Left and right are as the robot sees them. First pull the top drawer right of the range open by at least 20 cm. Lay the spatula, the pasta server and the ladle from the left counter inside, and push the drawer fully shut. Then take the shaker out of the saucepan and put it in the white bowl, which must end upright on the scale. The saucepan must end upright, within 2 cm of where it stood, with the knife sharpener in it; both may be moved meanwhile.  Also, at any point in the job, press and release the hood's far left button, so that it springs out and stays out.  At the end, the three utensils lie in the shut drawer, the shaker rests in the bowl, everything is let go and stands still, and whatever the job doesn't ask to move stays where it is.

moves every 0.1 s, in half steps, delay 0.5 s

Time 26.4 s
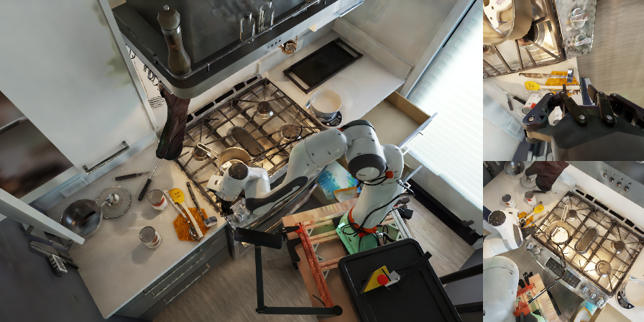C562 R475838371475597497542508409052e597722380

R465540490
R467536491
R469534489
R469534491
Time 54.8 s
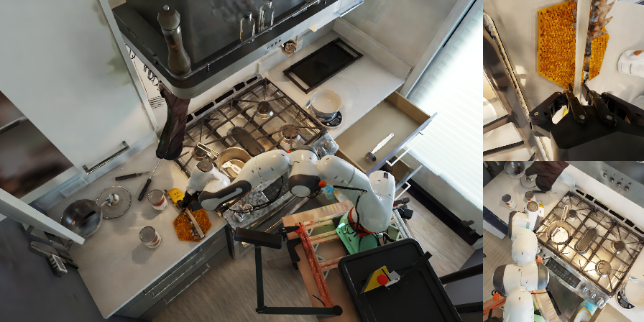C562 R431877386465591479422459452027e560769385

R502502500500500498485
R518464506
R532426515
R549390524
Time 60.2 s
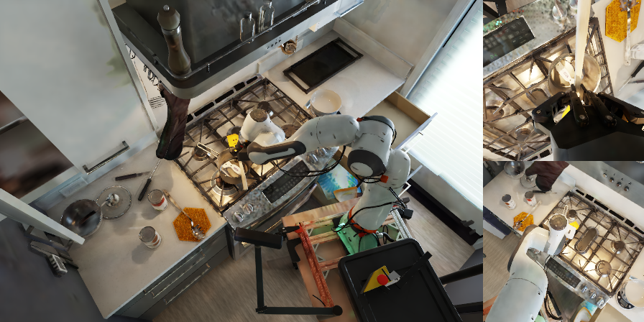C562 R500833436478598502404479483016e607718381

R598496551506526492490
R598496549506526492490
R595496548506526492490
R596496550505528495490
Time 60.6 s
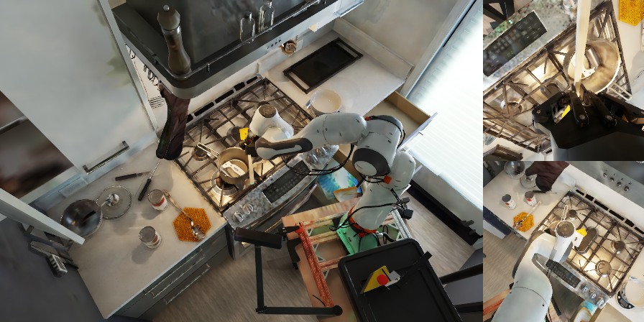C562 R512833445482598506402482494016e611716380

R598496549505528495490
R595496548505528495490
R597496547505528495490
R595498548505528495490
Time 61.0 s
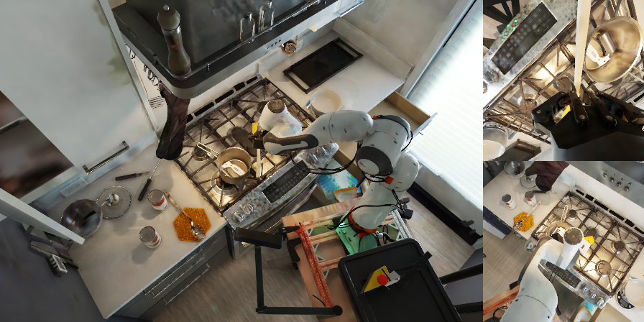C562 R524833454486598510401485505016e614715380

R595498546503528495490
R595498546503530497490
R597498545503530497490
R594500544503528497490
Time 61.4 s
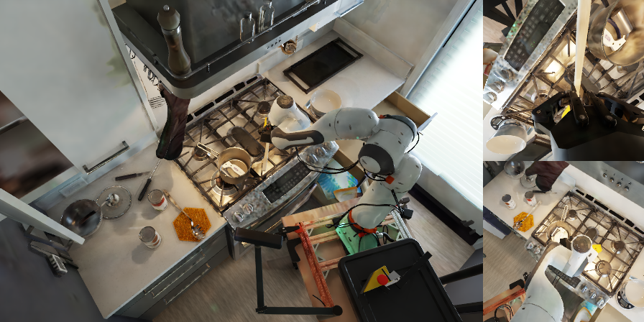C562 R537834462489599512403487518016e617714380

R596500541503528497490
R595502539503526497490
R595502537503526497490
R595502537503524497490
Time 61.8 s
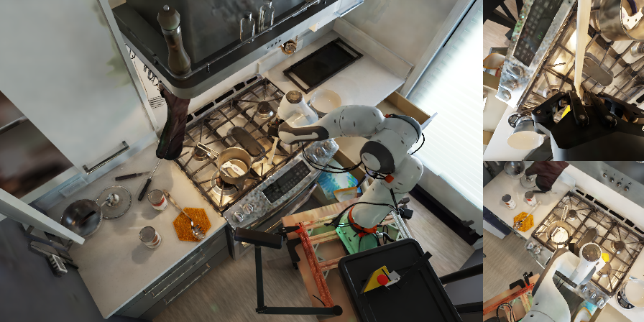C562 R549835470492599514406488532016e620714380

R597504537503524497490
R595504535504522499490
R596506535504522499490
R596508533504520499490
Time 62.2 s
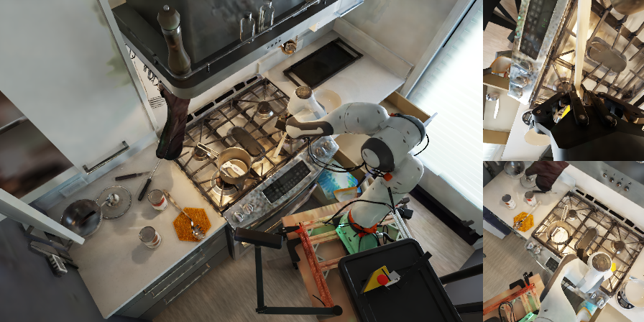C562 R562836478494599515411488543015e622714381

R594510532504518499490
R594512532504516499490
R594516534504516499490
R592518534504514499490
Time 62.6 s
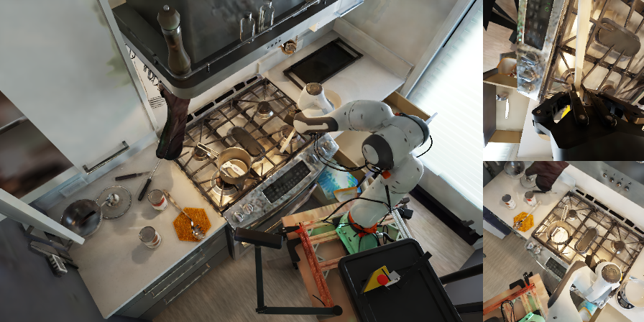C562 R575837484496599516416488553016e624714383

R592522534504512501490
R592524534502510501490
R592524532502510501490
R592524532503510503490
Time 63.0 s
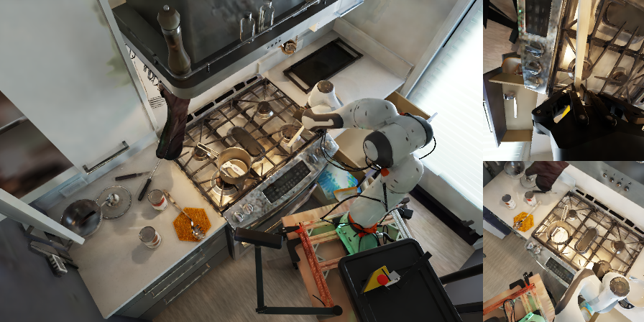C562 R588838490497598518422487561016e626714384

R592526532505508503490
R589526531505508503490
R591528528502506501490
R591528528503506503490
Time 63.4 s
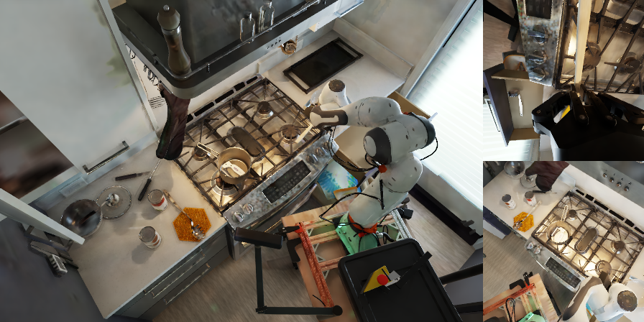C562 R602841495498598520426485566016e627714386

R591528528503506503490
R592526532505504503490
R592526534504504501490
R591526536504502501490
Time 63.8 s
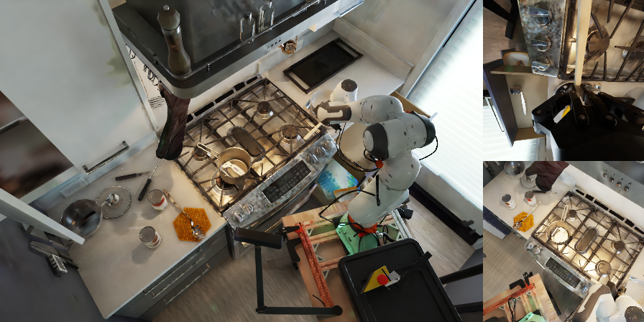C562 R615844500497597522430482569016e628715389

R591526538505502503490
R592528540505502503490
R590528541505502503490
R588528541505502503490
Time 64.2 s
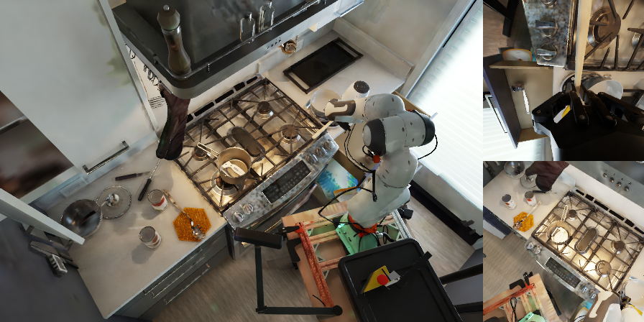C562 R629847503495597524433479571016e629717393

R588530541505502503490
R586528542505502503490
R586532542505502503490
R586536544505502503490
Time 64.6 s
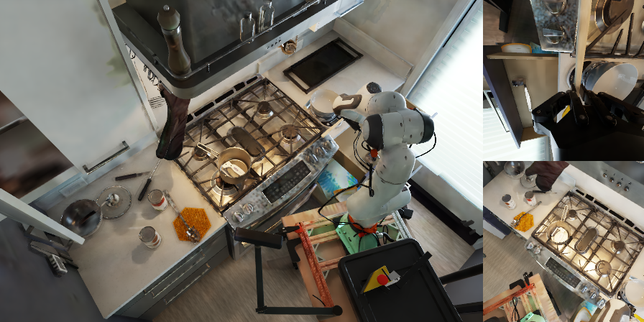C562 R643850506493596527435476572016e631719398

R582538543505502505490
R579546541503500505490
R577554542503500505490
R573558540503500505490
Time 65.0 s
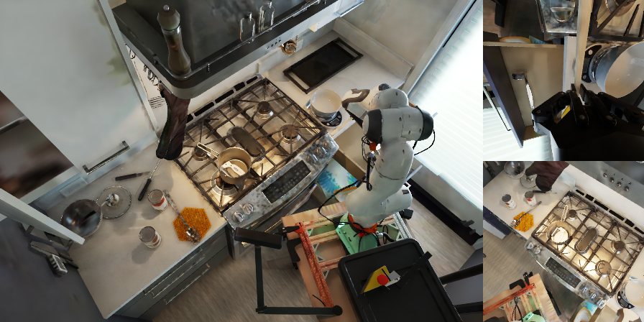C562 R657854510493595529437473573015e634722404

R567566540503500505490
R560572539503500505490
R557576540503500505490
R550584540503500505490
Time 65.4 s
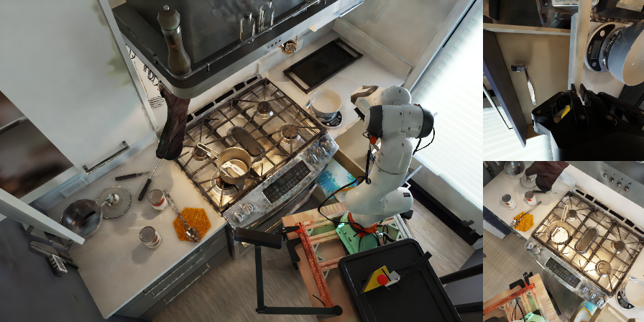C562 R670859513492594532439470574015e638727411

R548588538
R544590537
R537596535
R531598534
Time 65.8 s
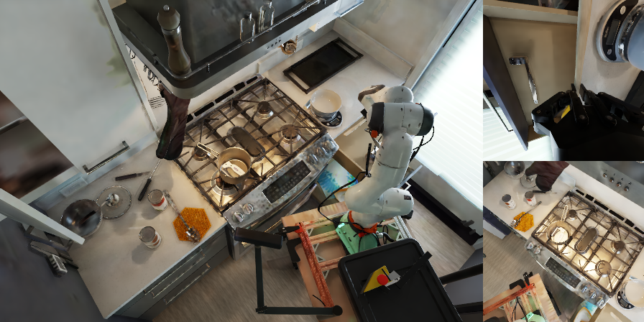C562 R680869516491594533441468574015e644733419

R526600533
R522602532
R521602530
R519602528
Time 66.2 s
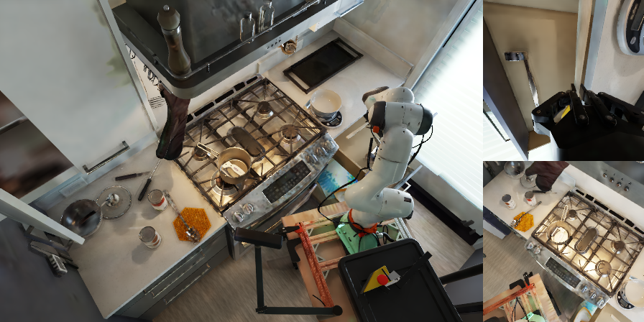C562 R686881518489594533442467574015e649742426

R519602528
R519604528
R519602530
R517602529
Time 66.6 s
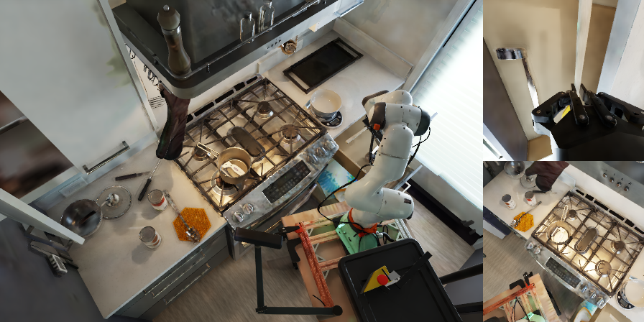C562 R688895519489594533442467574015e654753431

R515602527
R510584524
R510564524
R507540523
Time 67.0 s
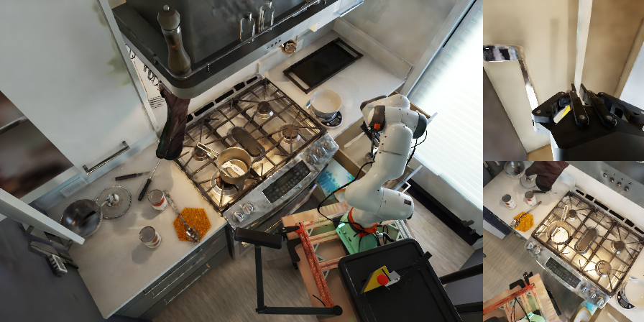C562 R690910520489594532442467574015e658764436

R507524523506500501490
R507512521506500501520
R506506519506500501520
R513458501504500499520
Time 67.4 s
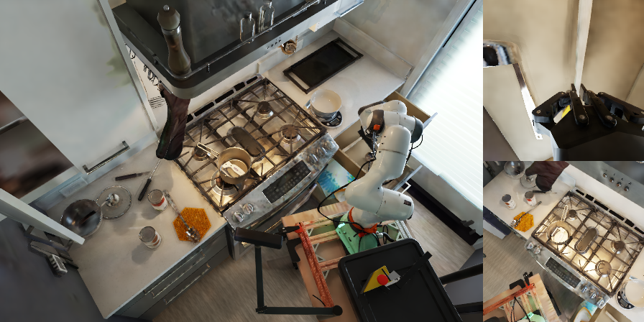C562 R690923520489594532442468575015e661774438

R514412482504498499511
R509368467501494498500
R499334453498492499500
R489364453496492499500
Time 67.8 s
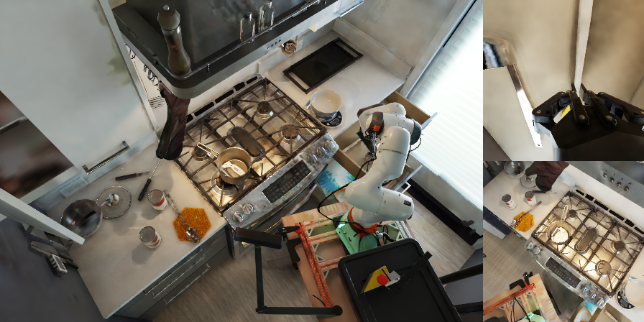C562 R691925522488594533442466574025e662777438

R473362447491486498500
R464362441487482497500
R457350438485480497500
R453334439483480498500
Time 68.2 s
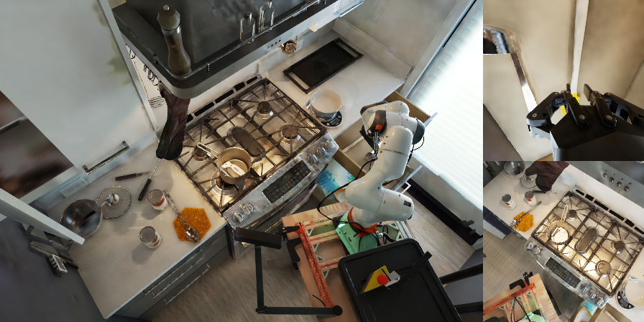C562 R694914522490593535441466574036e662770436

R461370446485486499500
R462368441485486499500
R463368439485484497500
R463354437483482496500
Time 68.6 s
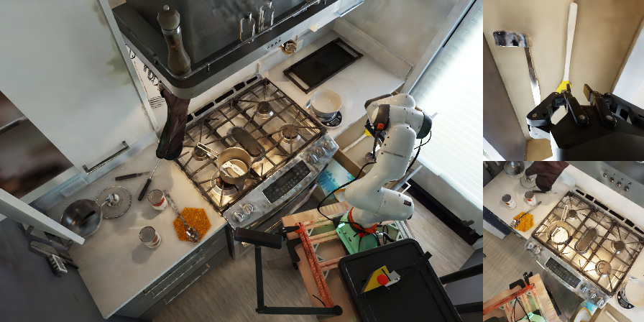C562 R693895519491594533435469570036e657753430

R459338438485482495500
R454330437485482497500
R462376443487488499500
R464378441487488499500
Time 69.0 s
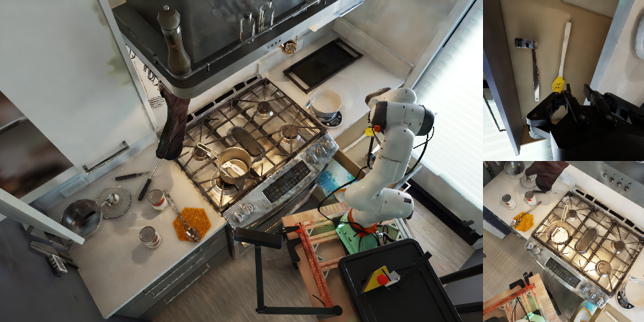C562 R690876515491595529429474565036e649738422

R476424448488492501500
R482454457490496500500
R488480466492500502500
R491496469492500500500
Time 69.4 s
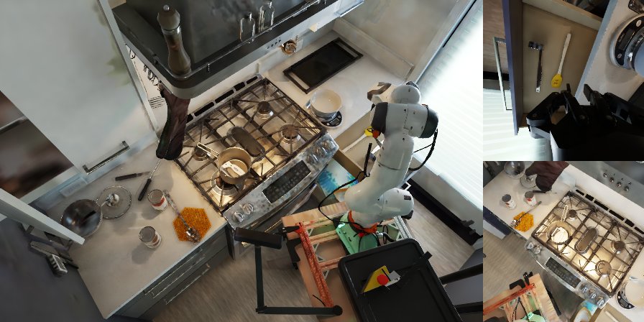C562 R686853512493597524422480559036e644727411

R492500473492500500500
R493498477492500500500
R494494483
R495492489
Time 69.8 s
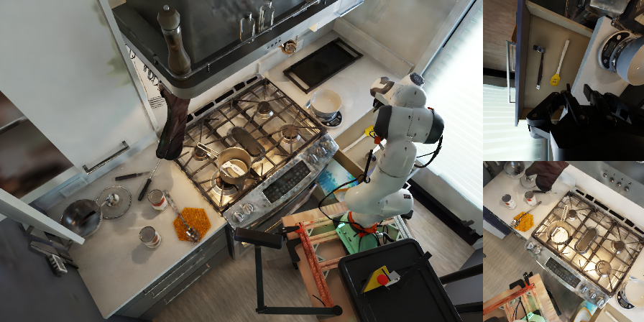C562 R684844509492597522420481556036e642722404

R496492493
R499496496
hold
hold
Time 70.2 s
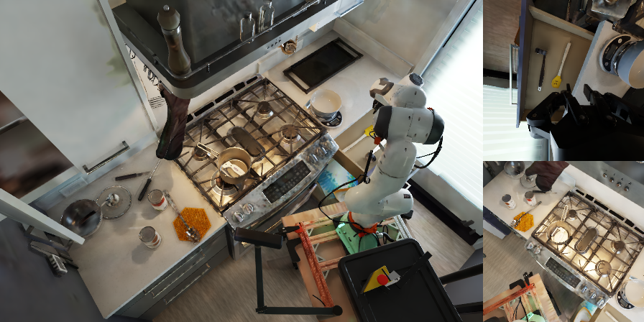C562 R683845506493598519419483557036e642721403

hold
hold
hold
hold
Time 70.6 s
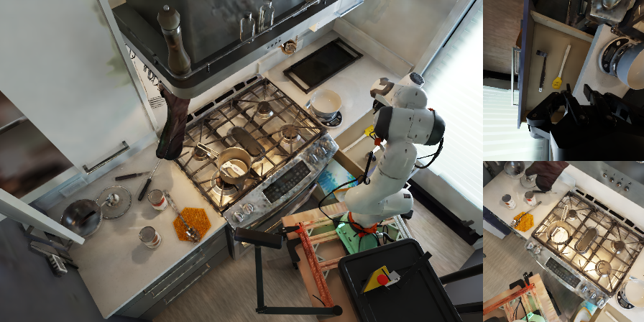C562 R683843505492598518420483557036e641721402

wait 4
R484502510e497502505
R437500531500492500500e486504509
R364498558500480500500e469506516
R274496586500468498500e448510522
R310494573501474498500e456510521
R250494575501468498500e442514524
R186494563501460498500e425518524
R255498549501468498500e442518524
R171496525502460500500e421522521
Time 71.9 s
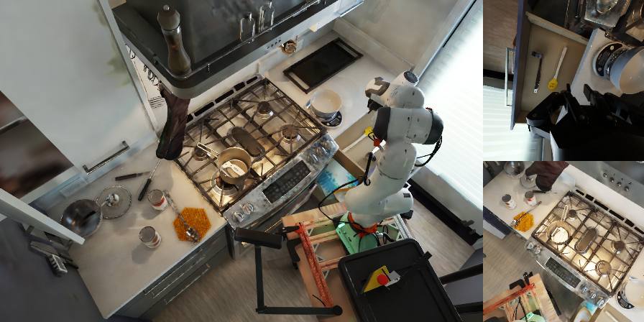C562 R668843510491598517415483550036e638721402

R281502514502474500500e445518519
R189496480502462500500e425522511
R279498484502472500500e445518511
R172490431502460501500e420522500
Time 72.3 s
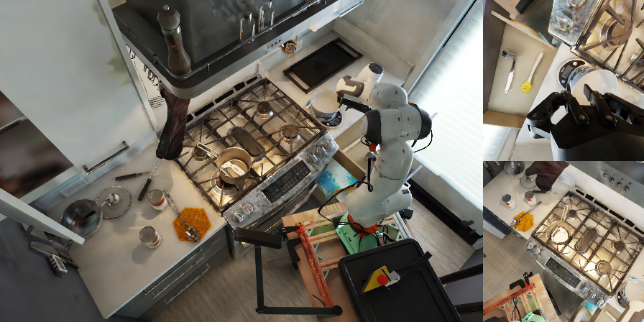C562 R624841518488598515407483533036e629721403

R262496447502472501500e441518501
R170488378503460503500e417522487
R265494409501472504500e439518494
R187484331501460506500e419522478
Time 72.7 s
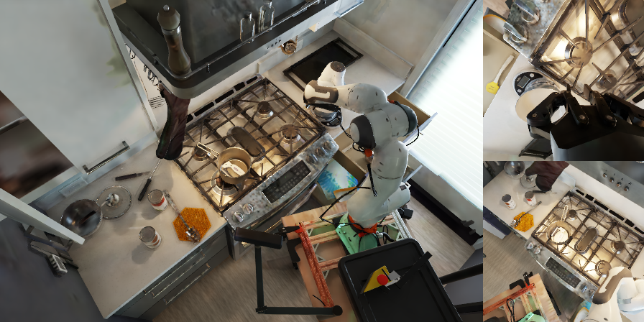C562 R582840515485598514403483515036e619723403

R280490377501472504500e442520487
R218482293501462506500e425522468
R303488351501474504500e444520480
R256480263500464508500e429522461
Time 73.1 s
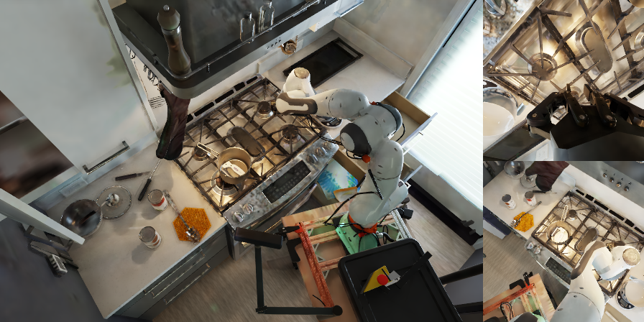C562 R538838498481598511402482496036e609724400

R331486332499474506500e449518475
R301478253498466509500e439522459
R364486329497478507500e455518474
R346478261496472507500e447520459
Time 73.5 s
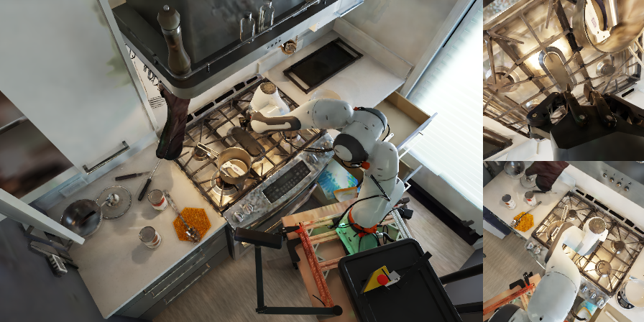C562 R499835470477597508405479478036e600726394

R348472219496468509500e445522449
R383478281496476507500e456520463
R400478273496476507500e457520459
R426482314495480505500e466518467
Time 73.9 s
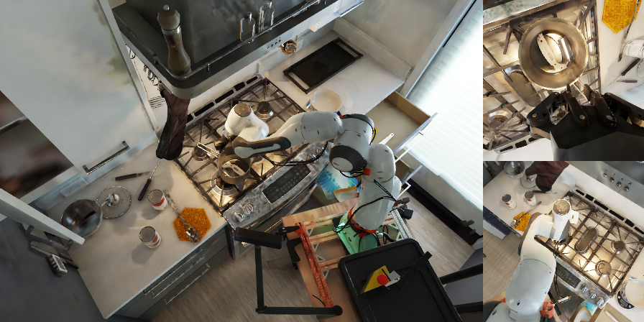C562 R473831435472596504411476462036e593727387

R443486359495486505500e470518476
R460494415497492503500e477516489
R474500467
R480504501
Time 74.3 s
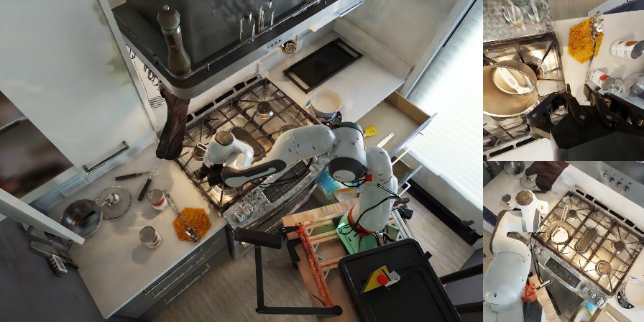C562 R455827396469595498418472450036e587728380

R483504508
R483504506
R484502504
R488502501
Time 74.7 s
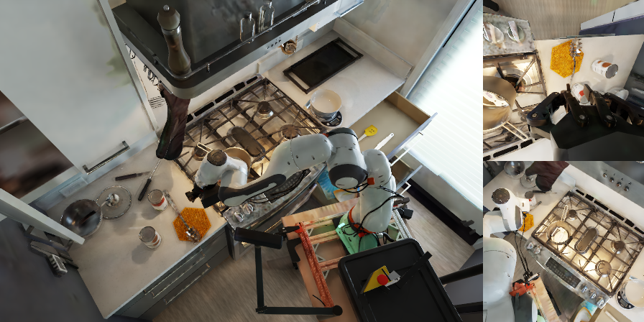C562 R450824378467594495422470445036e585729376

R492502500
R495502497
hold
hold
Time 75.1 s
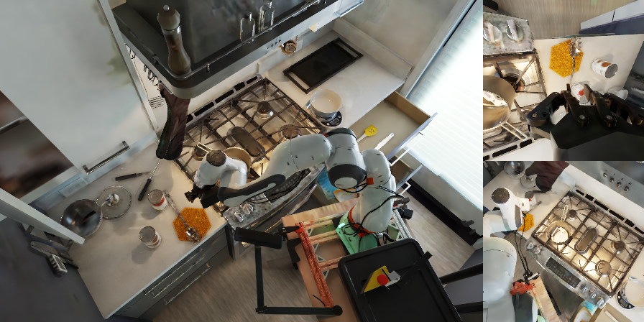C562 R449825379467594495422470445036e585729376

hold
hold
hold
hold
